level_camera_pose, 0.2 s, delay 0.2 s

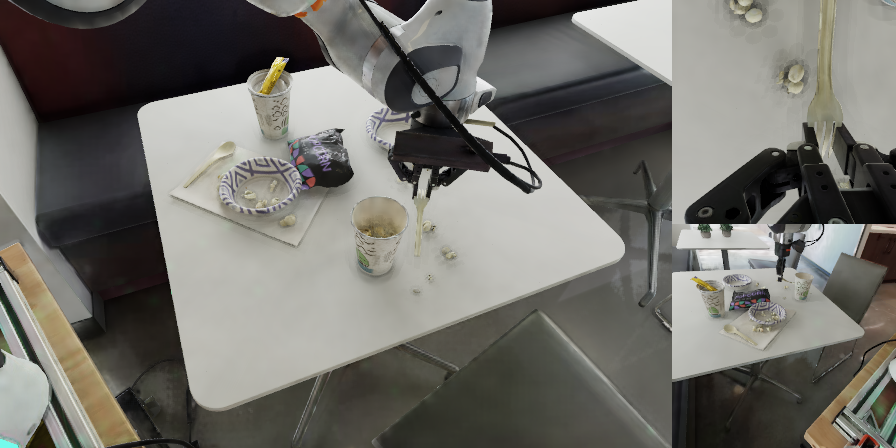R 154 579 579, 0 100 0, -99 0 17, 19. Camera 637, 0 75 66, 100 0 0
R538645395500600500401500517019

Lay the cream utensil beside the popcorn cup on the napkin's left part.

R527639417500600500402500518000
